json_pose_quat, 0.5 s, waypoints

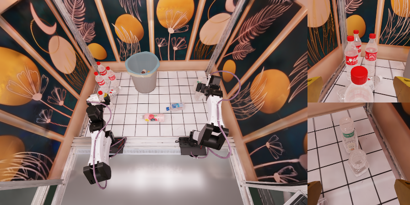R 337 -404 235, 70 -21 -68, -28 -96 0, 87. L 266 368 256, 97 23 -2, 23 -97 1, 87. Camera -211 -42 954, 51 3 -86, 0 -100 -3
{"right": {"position": [0.337, -0.404, 0.235], "rotation": [0.057, 0.908, -0.131, 0.394], "gripper": 0.087}, "left": {"position": [0.266, 0.368, 0.256], "rotation": [0.079, -0.710, -0.087, -0.694], "gripper": 0.087}}

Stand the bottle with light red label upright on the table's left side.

{"right": {"position": [0.338, -0.404, 0.235], "gripper": 0.088}, "left": {"position": [0.227, 0.359, 0.294], "rotation": [0.075, -0.718, -0.085, -0.686], "gripper": 0.088}}
